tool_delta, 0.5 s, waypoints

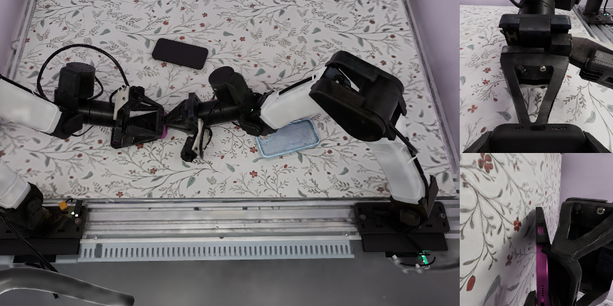R -133 742 420, -94 33 -3, -33 -94 0, 8. L -157 730 415, 95 32 3, 4 -2 -100, 74. Camera 798, 2 91 42, 100 -2 0

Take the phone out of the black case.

R500500500500500500492 L502500500499500500520
